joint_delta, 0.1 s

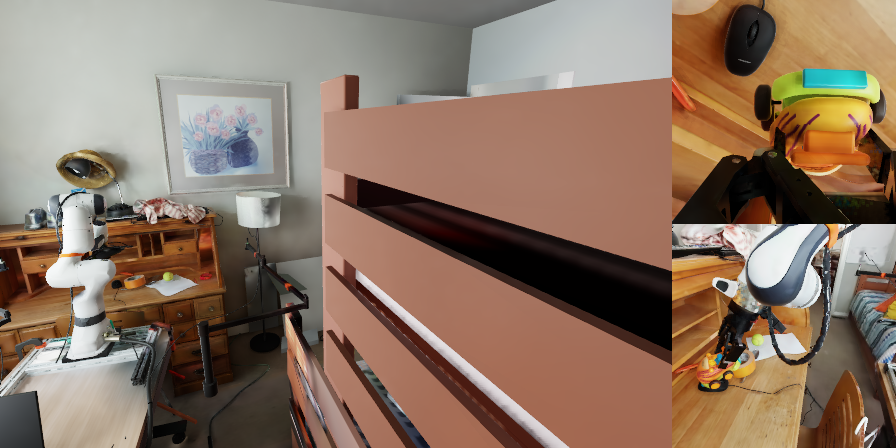R joints 4 17 12 -127 29 169 -61, 629 166 184, 38 26 -89, -71 69 -10, 58. Camera -1668 -699 1016, 92 -27 -28, -28 -96 0

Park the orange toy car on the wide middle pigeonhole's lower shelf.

R628459361442389571710460
